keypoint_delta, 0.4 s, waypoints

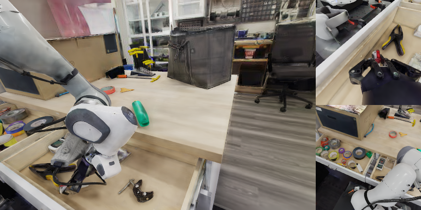R -340 450 333, -71 69 -13, -14 4 99, 27. Camera 333, -4 45 89, 100 9 0

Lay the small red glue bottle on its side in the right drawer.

R508514502498506533506502480
